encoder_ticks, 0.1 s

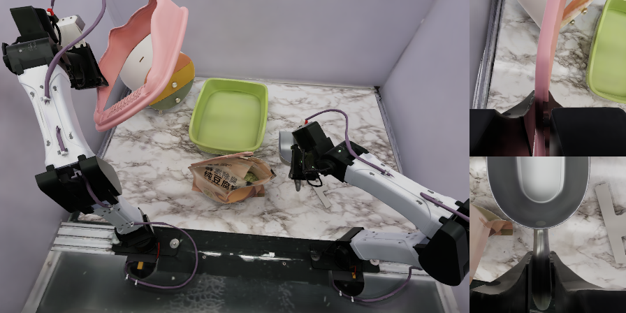R joints 39 69 52 -43 11 33, 217 -142 123, 49 16 -85, 10 -99 -13, 19. L joints 28 87 110 -66 22 4, 337 423 344, 76 1 -65, 18 -97 19, 9. Camera -184 27 827, 54 3 -84, 7 -100 1
2493,2828,2643,1559,2173,2424,19,2368,3040,3302,1293,2298,2090,9

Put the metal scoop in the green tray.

2461,2998,2879,1495,2120,2379,0,2368,3040,3302,1293,2298,2090,0
